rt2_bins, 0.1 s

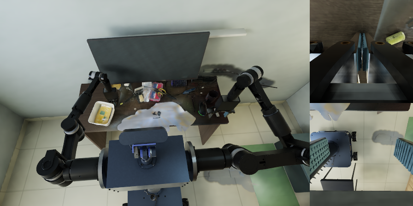R 278 -423 300, 0 4 -100, -2 -100 -4, 84. L 581 265 15, -1 0 -100, -1 -100 0, 1. Camera -145 -32 1247, 50 -2 -87, -7 -100 -2

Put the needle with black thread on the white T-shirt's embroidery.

0 128 128 128 128 128 128 0 128 127 128 128 128 128 247
